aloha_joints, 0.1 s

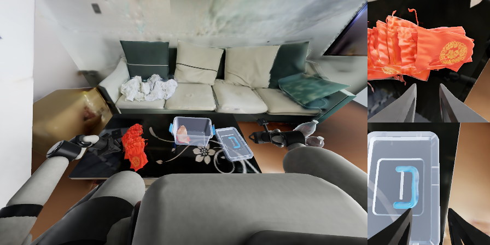R joints 22 42 30 -125 20 60 -32, 467 -401 140, 60 11 -79, 17 -99 -1, 40. L joints 47 66 56 -122 8 15 -76, 372 429 168, 27 -31 -91, -89 -45 -11, 26. Torso joints 406. Base. Camera 64 58 688, 70 0 -71, -1 -100 0
[0.821, 1.149, 0.977, -2.122, 0.136, 0.257, -1.324, 0.29, 0.391, 0.729, 0.518, -2.173, 0.357, 1.055, -0.550, 0.45, 0.406, 0.000, 0.000, 0.000]

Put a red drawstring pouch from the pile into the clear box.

[0.820, 1.149, 0.965, -2.122, 0.136, 0.257, -1.324, 0.29, 0.391, 0.729, 0.518, -2.173, 0.357, 1.055, -0.550, 0.44, 0.405, 0.000, 0.000, 0.000]
